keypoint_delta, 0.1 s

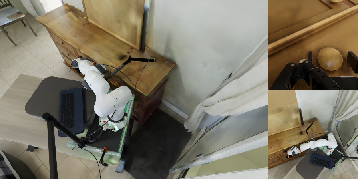R -560 1261 1205, -2 67 75, -64 -58 50, 66. Camera 1071, 0 84 54, 100 0 0

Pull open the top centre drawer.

R498500499500500502500499501
